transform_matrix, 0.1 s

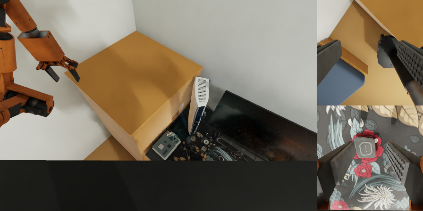R 122 -396 55, 2 -1 -100, 64 -77 2, 44. L 459 362 600, -1 -1 -100, 0 -100 1, 73. Base. Camera 56 -1 1039, 54 1 -84, 1 -100 -1
right matrix: 0.772 0.636 0.016 0.122 0.636 -0.772 -0.006 -0.396 0.009 0.015 -1.000 0.055; gripper: 0.044
left matrix: 1.000 -0.005 -0.010 0.459 -0.005 -1.000 -0.009 0.362 -0.010 0.009 -1.000 0.600; gripper: 0.073
base: 0.000 0.000 0.000

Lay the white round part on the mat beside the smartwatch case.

right matrix: 0.851 0.523 0.037 0.143 0.524 -0.852 -0.012 -0.390 0.026 0.029 -0.999 0.083; gripper: 0.046
left matrix: 1.000 -0.005 -0.009 0.459 -0.005 -1.000 -0.008 0.362 -0.009 0.008 -1.000 0.600
